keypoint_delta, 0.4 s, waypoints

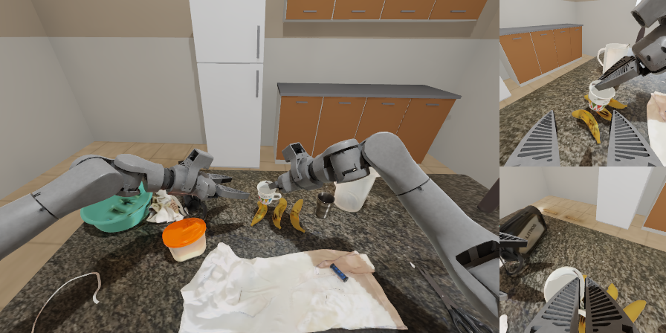R 86 458 579, -37 70 61, 88 5 47, 8. L -43 438 547, 70 51 50, 58 -1 -81, 99. Base. Camera 612, 0 54 84, 100 0 0

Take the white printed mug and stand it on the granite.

R472483520506510490491509484 L521494505505498477517496496 B500500500
